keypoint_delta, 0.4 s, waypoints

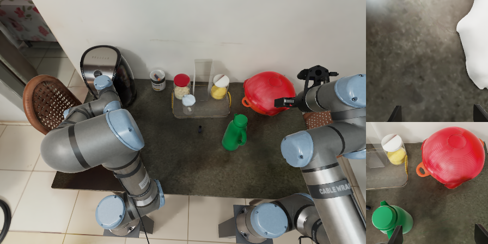R 400 608 444, 2 87 50, 100 0 -4, 88. L -353 962 602, 0 100 0, -93 0 37, 87. Camera 1035, 0 85 52, 100 0 0

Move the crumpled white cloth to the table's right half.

L448503476493500496505500502
